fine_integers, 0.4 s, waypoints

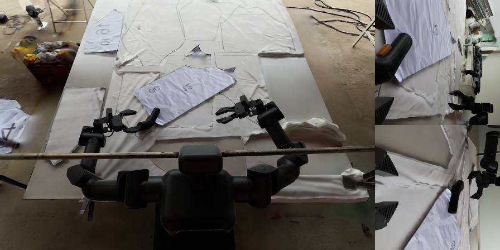R 497 -153 81, -1 87 -50, 100 1 1, 43. L 492 320 81, 38 -87 -30, -92 -40 0, 104. Camera -194 37 1166, 51 0 -86, -1 -100 0
49741,-15316,8132,-15674,-15975,-9140,4307,49184,32013,8109,17737,-11567,12960,10399

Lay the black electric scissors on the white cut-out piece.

49767,-15329,8149,-15678,-15956,-9132,4402,48860,30963,7721,17511,-11793,12774,10425
